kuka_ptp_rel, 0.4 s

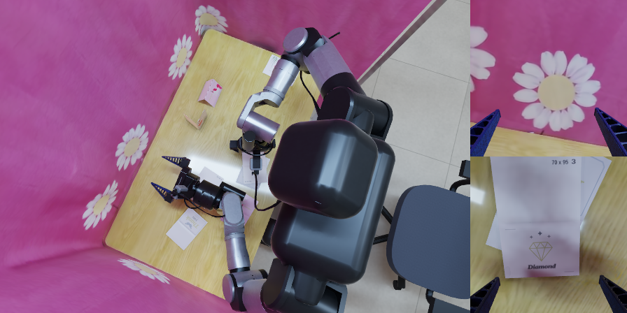R joints -44 -57 69 -129 -51 78 -120, 203 -145 45, -6 14 -99, 93 36 0, 102. L joints -24 22 -59 -87 -76 56 -36, 487 54 156, 99 -11 3, -11 -94 31, 103. Camera 185 85 1193, 6 -16 -99, -94 -33 -1

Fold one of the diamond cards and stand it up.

R: PTP_REL {A1 0.59, A2 0.07, A3 0.68, A4 -0.63, A5 0.79, A6 -0.33, A7 -0.27}
R: GRIP(103.3)
L: GRIP(103.4)
